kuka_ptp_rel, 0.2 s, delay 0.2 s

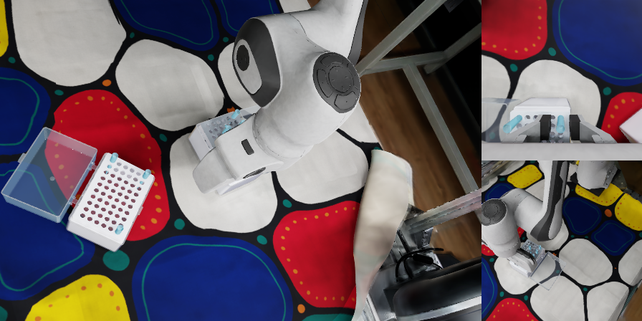R joints 5 31 -2 -124 2 155 39, 555 25 73, 0 -1 -100, 12 -99 1, 22. Camera 731 -380 761, -23 50 -83, 39 83 40

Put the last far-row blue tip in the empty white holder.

PTP_REL {A1 0.05, A2 0.32, A3 -0.05, A4 0.30, A5 -0.13, A6 0.01, A7 0.12}
GRIP(16.0)
